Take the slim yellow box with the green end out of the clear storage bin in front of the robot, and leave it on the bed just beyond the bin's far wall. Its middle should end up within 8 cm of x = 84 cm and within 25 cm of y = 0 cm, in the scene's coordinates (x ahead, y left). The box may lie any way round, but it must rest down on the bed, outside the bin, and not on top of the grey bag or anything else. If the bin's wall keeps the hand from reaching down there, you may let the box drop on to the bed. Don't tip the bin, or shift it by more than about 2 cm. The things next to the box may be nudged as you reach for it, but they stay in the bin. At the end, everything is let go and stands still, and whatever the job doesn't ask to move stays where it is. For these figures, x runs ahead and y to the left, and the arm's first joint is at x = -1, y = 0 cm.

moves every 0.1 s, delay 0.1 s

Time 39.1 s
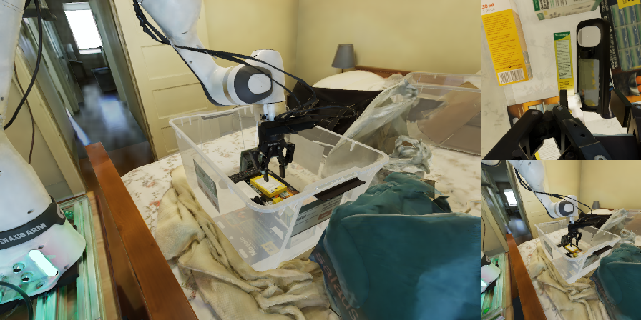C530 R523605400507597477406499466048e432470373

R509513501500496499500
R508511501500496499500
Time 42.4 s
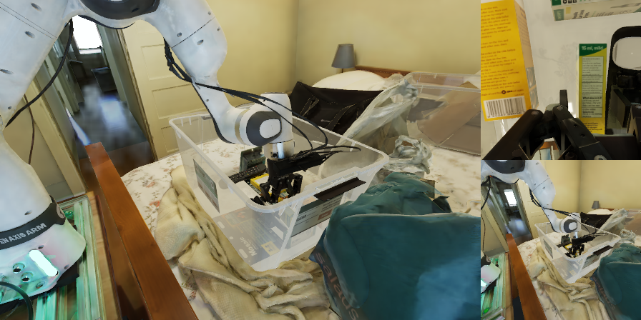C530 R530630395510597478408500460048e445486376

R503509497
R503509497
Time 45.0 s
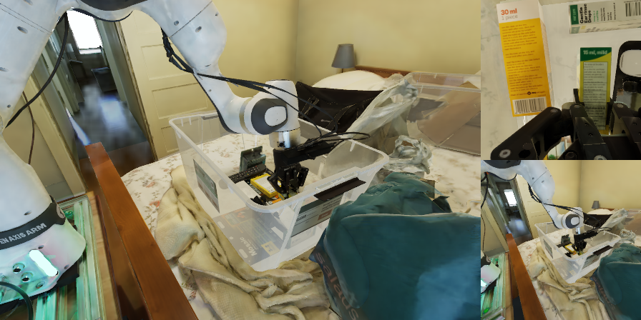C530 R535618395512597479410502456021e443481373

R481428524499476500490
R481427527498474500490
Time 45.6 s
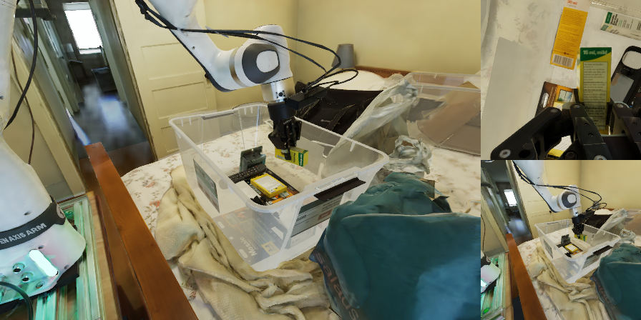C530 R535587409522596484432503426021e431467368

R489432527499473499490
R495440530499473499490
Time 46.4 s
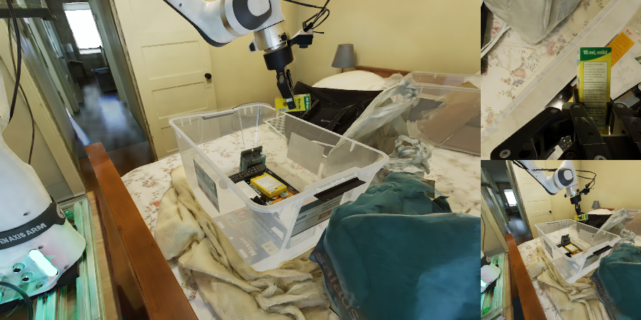C530 R539557429533594496477504403021e424461365

R518497537501488501490
R522497543502486500490
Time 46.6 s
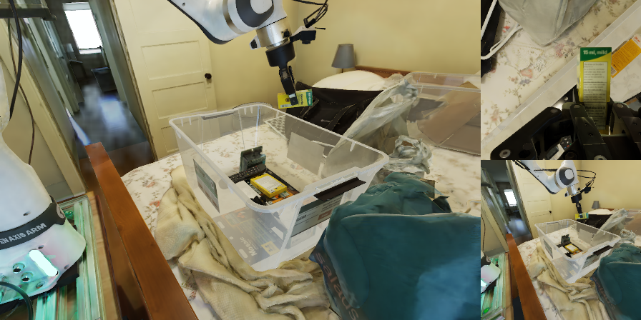C530 R541555433534594498483504401021e426463366

R518499536502490501490
R520500538502489501490
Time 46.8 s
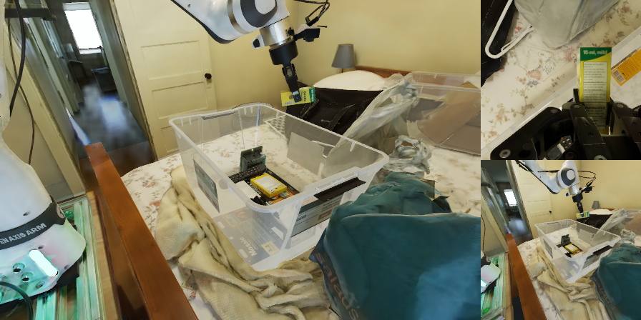C530 R544554438536593500490504401021e428465368

R521501540502488501490
R524501545502486501490
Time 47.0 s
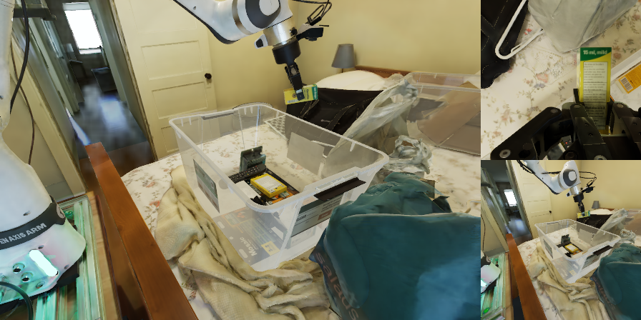C530 R547554443537593502496504400021e431468370

R518502537502489501490
R519509538503487501490
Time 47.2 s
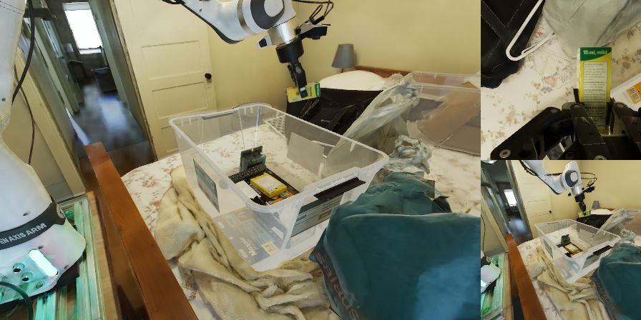C530 R551554448538593505503504400021e434472372

R519515539503485500490
R519517539503484500490
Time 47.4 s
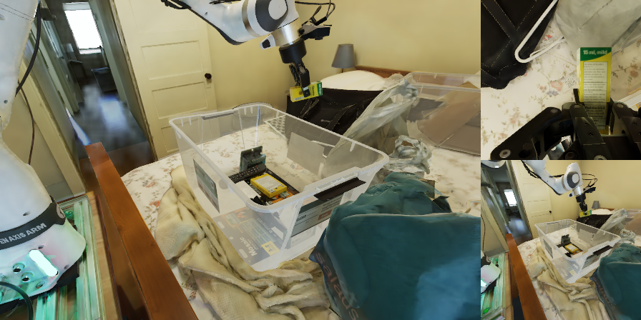C530 R554555452538592507510504401021e437475374

R517526537503489502490
R515534534502494504490
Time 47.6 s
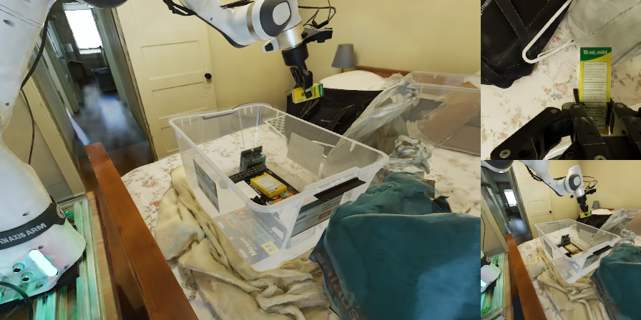C530 R556558456538592510518504402021e440480376

R513540532502497505490
R509532526502498505490
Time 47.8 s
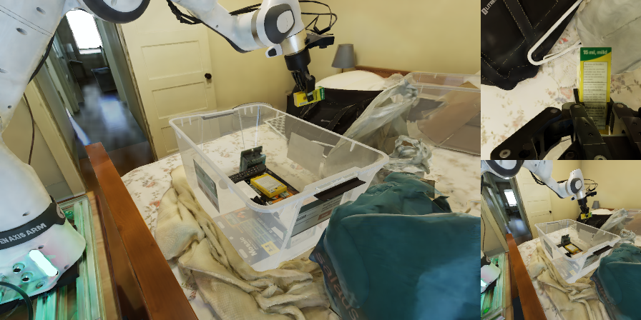C530 R559563460537592511521504402021e443485378

R504535522501499505490
R499537518501500505490
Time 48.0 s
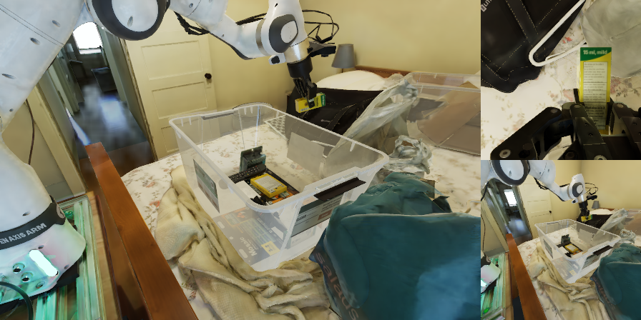C530 R561569462535593512521504402021e446491380

R496542516500500506490
R494534514500500505490
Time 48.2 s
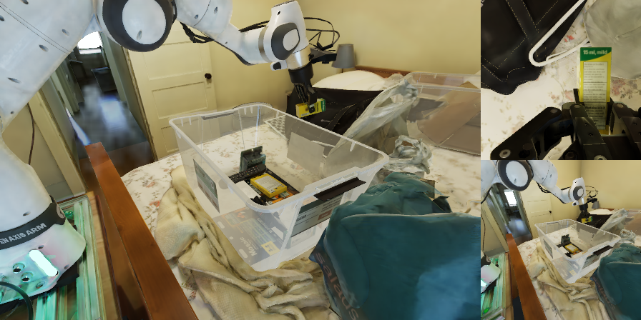C530 R562574463534593511522504402021e448495381

R494536513500500505490
R494538512500500505490
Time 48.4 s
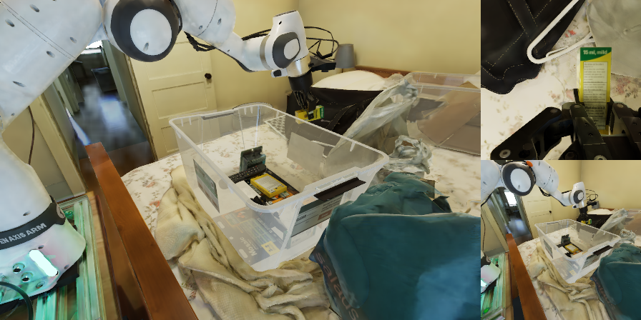C530 R562581464532594511521504402021e449499382

R493541511500500505490
R493535510501500504490
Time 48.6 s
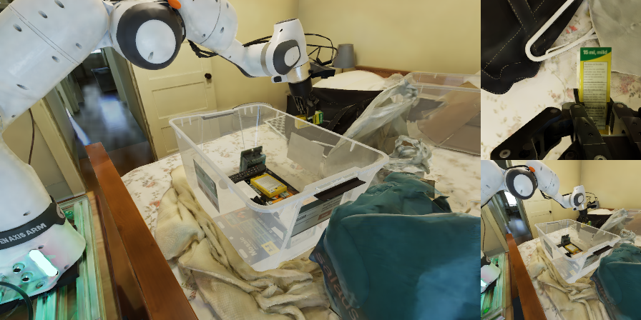C530 R561586464531595510521504402021e450503383

R494532510501500504490
R495526511501500504490e505525504
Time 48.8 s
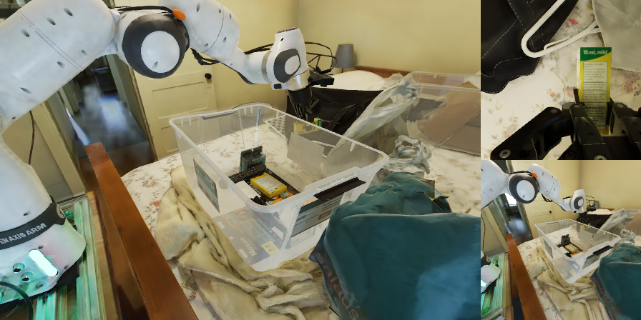C530 R561593464529595510521503402021e451507384

R495522512501500503490
R495519511
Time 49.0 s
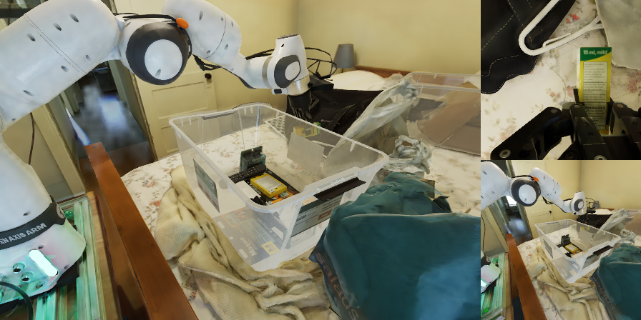C530 R561597465528596510521504402021e452510385

R496516507
R496513505
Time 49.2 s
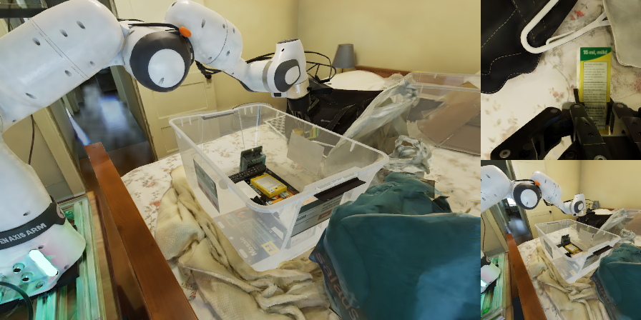C530 R560600466527596510522504402021e452513385

R496511505500501502490
R496509506
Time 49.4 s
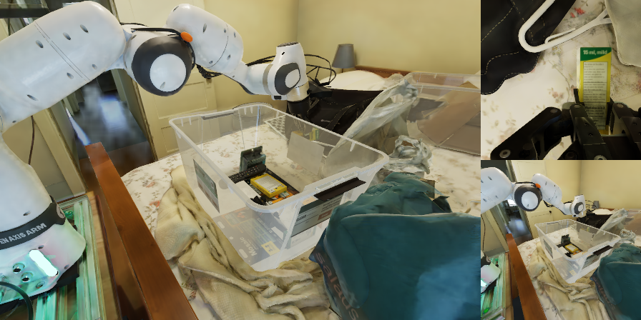C530 R561602466527596510522504402021e453514385

R496509506
R495509506
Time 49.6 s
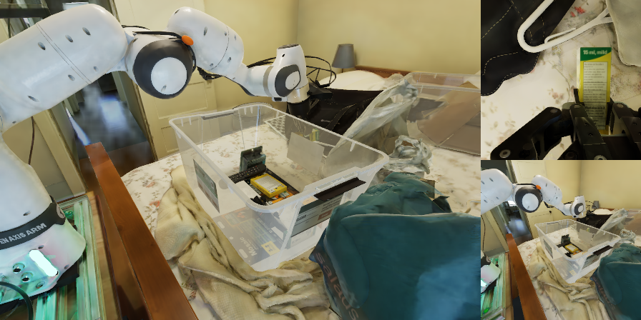C530 R561603466527596510521504402021e453516385

R495507505
R494504505
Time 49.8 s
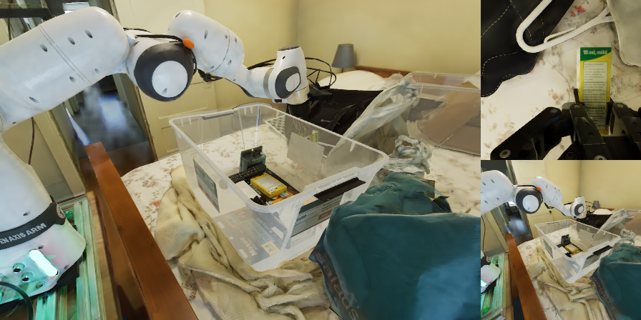C530 R561605466527596510521505402021e453517385

R494502506
R494500506e500506501
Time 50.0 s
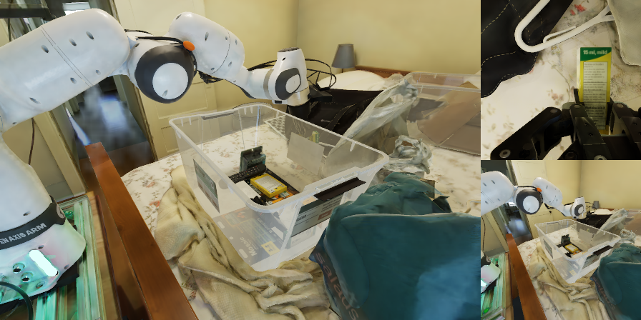C530 R561605466526596510521505402021e453518385

R494499506
R494500505
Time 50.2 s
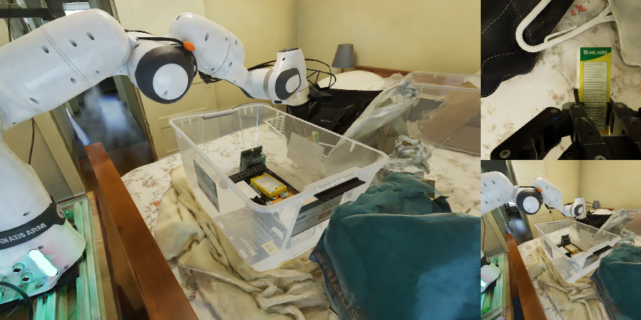C530 R561605466527596510522504403021e453518385

R496500503
R497500501
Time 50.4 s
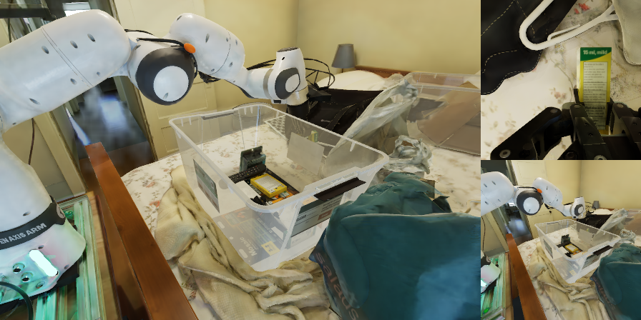C530 R560605467526596510522504403021e453518385

hold
hold
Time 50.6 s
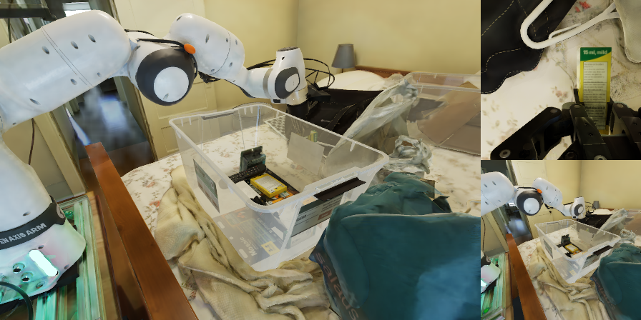C530 R560605468526596510521505402021e453518386

hold
hold
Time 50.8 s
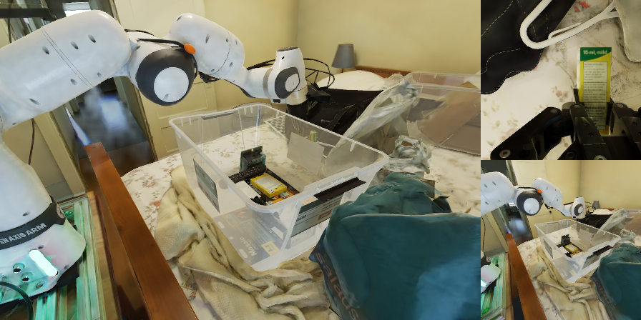C530 R560605468526596510521505402021e453518385

hold
hold
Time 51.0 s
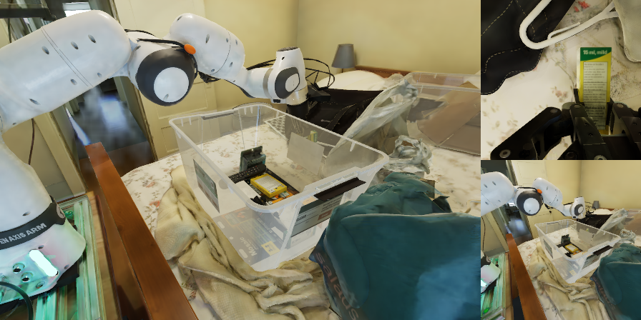C530 R560605467526596510521505402021e453518385

hold
R500500500500499501530
R500499500500499501530
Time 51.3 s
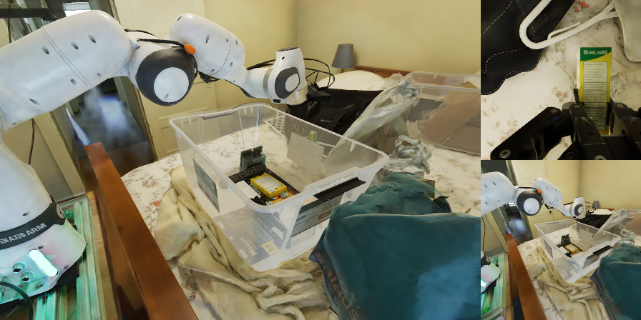C530 R560605467526596510521505402021e453518385

R500499500500499501530
R501498500500499500523
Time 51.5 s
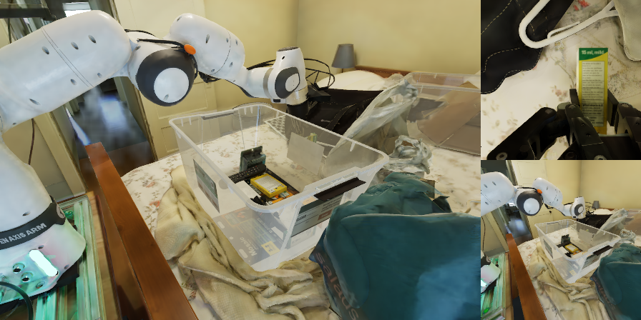C530 R559605467525596510520505402033e453518385

R500486500500499499521
R499474500500499499512
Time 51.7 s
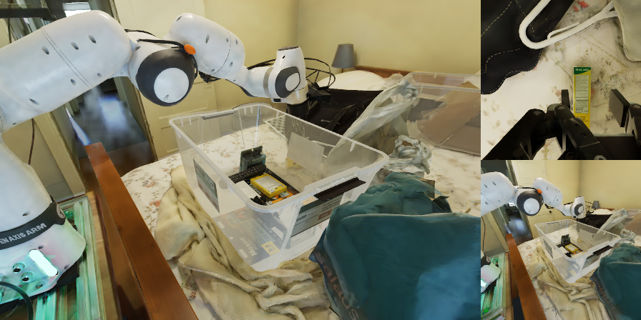C530 R560605467525596510520505402049e453518385

R498453499500499498515
R497436498500499498510
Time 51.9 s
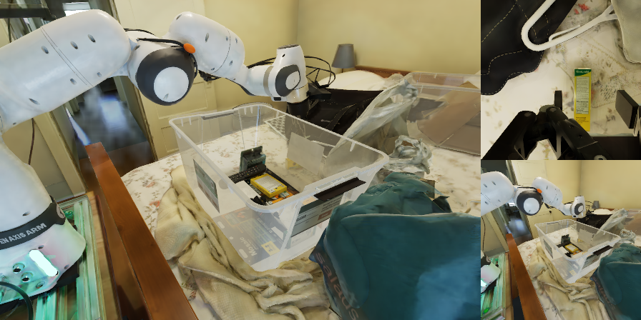C530 R560602468526596511520505402058e453517385

R493426495500500498520
R490422492500500498512
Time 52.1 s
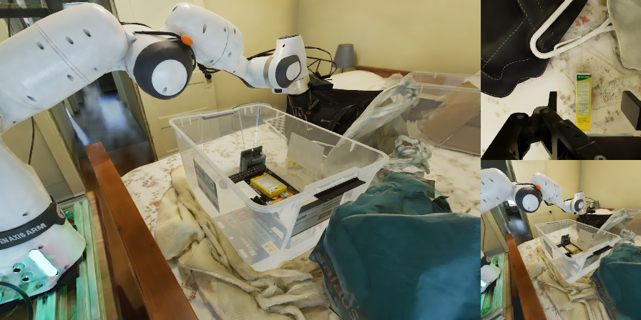C530 R562593469528595512520506402068e452513385

R487429490499500499519
R486437489499500499511
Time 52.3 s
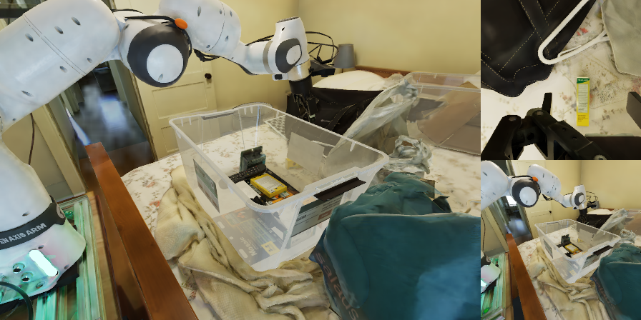C530 R562581470530594513521507402078e451507384

R486460490498500501508
R488481491
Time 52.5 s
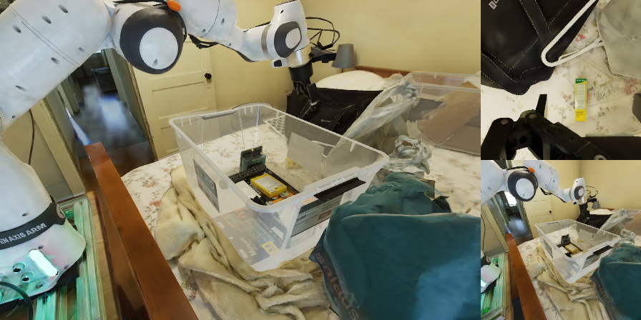C530 R562571469532594513521506402087e450501383

R489497492
R491504494
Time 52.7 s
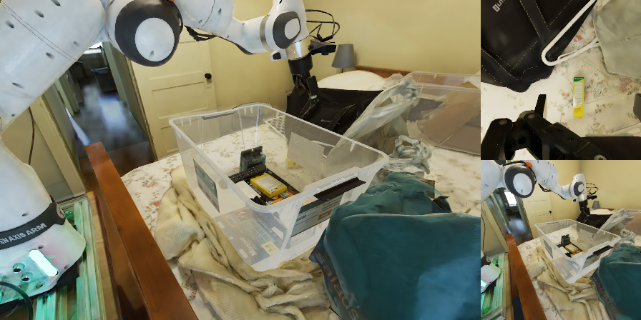C530 R561567468531594512521506402088e449499382

R492504494
R494502495
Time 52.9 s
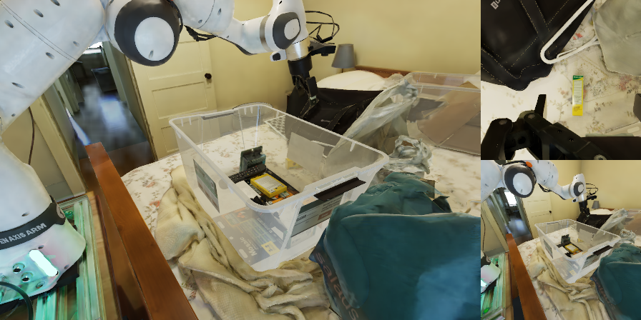C530 R560568468531594512521505402088e449499382

R495499496
R495498497
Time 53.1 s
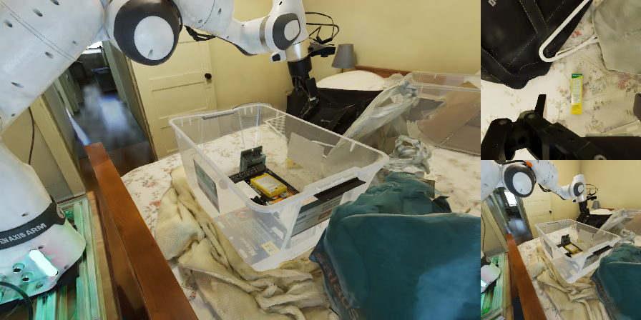C530 R560568467530595511521505402088e449498382

R496498499
R498499500
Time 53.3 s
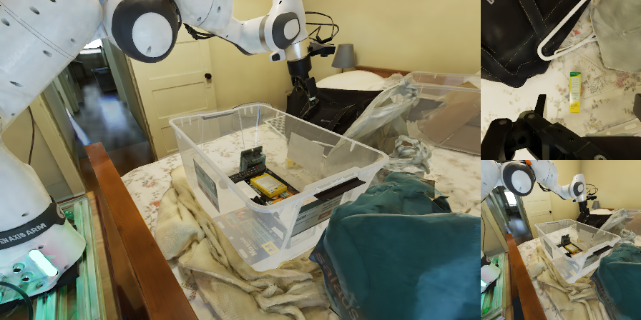C530 R559568467530595511521504402088e449497381

hold
R501502501
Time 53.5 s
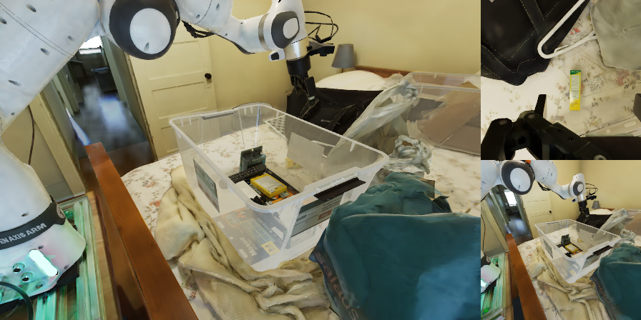C530 R558568467530595511521505402088e448496381

R502502501
R502501501
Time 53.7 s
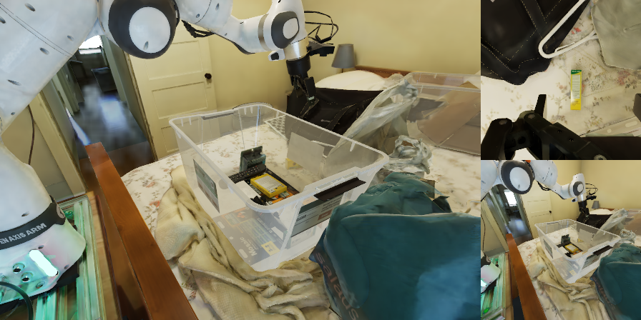C530 R558568467529595511521505402088e448496381

R502500501
R502500501
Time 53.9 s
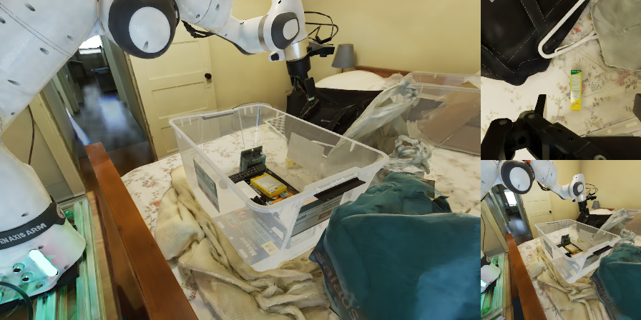C530 R558568467530595511521505402088e448496381

R502500502
R501500502
R501500502
R501500502
R501500502
R501500502
R501500502
R502500501
R502500501
hold
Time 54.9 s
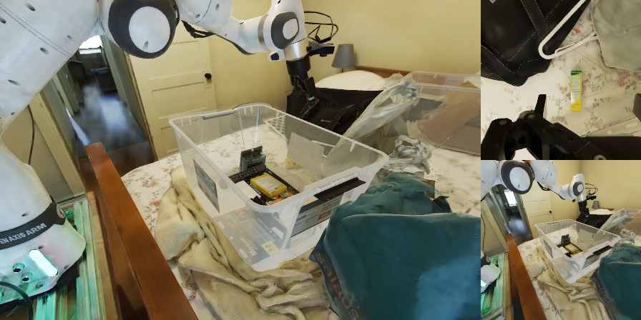C530 R558568467530595511521505402088e448496381

hold
R500502501
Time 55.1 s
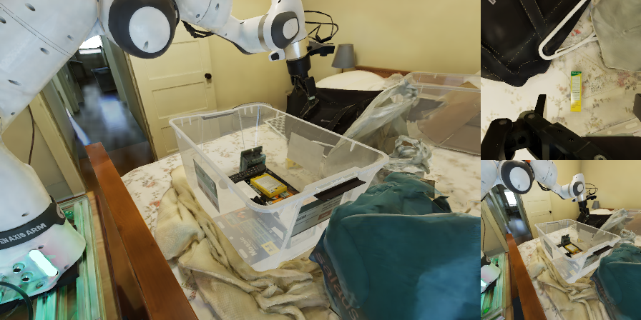C530 R559567467530595512521505402088e448496381

hold
hold
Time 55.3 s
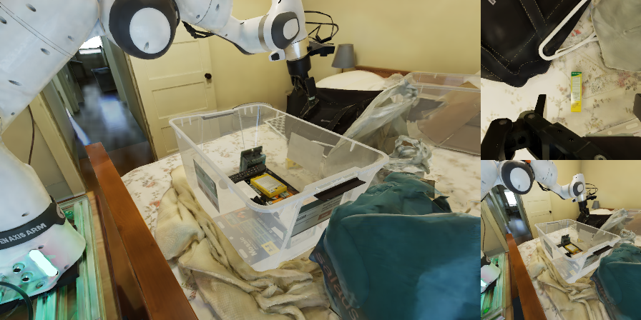C530 R559568467530595512521505402088e448496381

hold
hold
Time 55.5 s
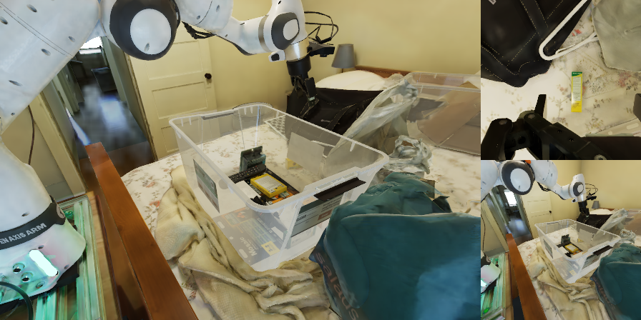C530 R559568467530595512521505402088e449496381

hold
hold
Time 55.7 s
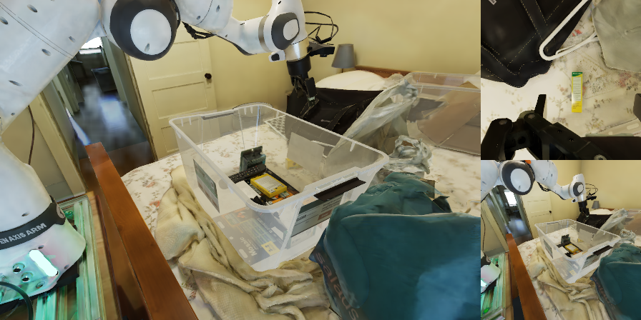C530 R559568467530595512521505402088e449496381

hold
hold
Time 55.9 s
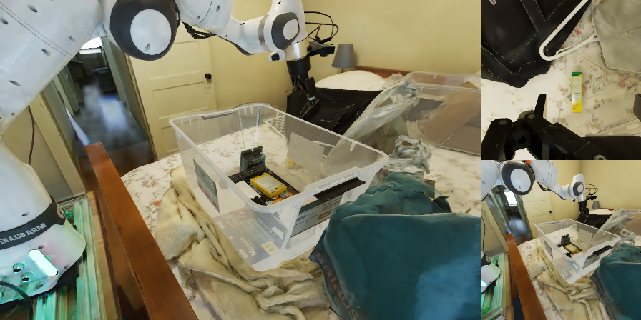C530 R559568467530595512521505402088e449496381

hold
hold
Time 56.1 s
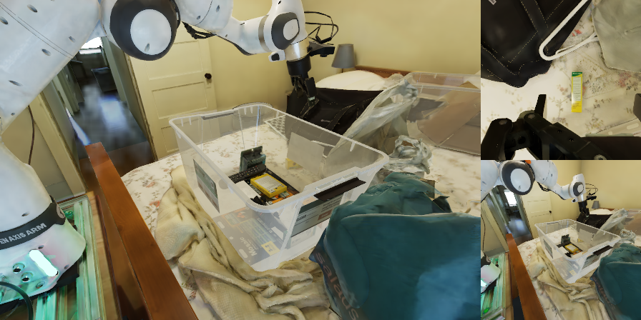C530 R559568467530595512521505402088e449496381

hold
hold
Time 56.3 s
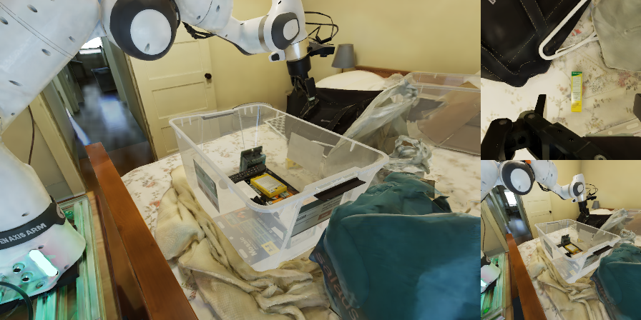C530 R559568467530595511521505402088e449496381

hold
hold
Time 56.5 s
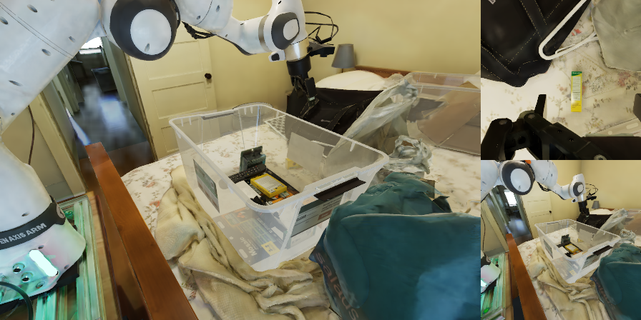C530 R559568467530595511521505402088e449496381

hold
hold
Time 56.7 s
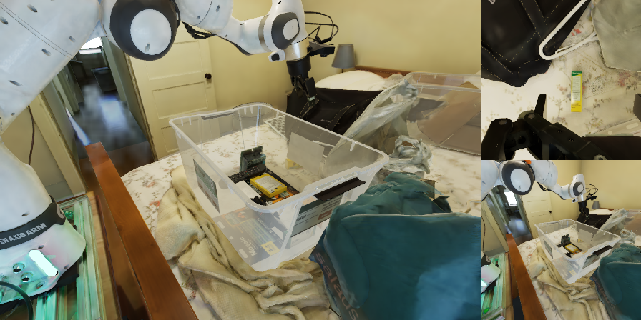C530 R559568467530595511521505402088e449496381

done
